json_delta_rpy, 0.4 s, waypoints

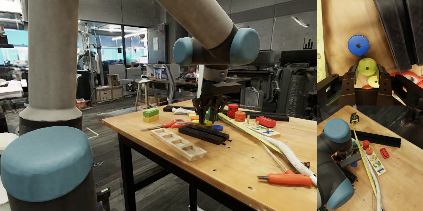R 521 93 29, 7 20 -98, -94 35 0, 33. Camera -40 -308 244, 62 75 -23, 77 -64 -3

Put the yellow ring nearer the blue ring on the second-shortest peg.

{"arm": {"position": {"x": 19.6, "y": -34.8, "z": 50.4}, "rotation": {"roll": 0.0, "pitch": -0.1, "yaw": 0.0}, "grip": 0.25}}
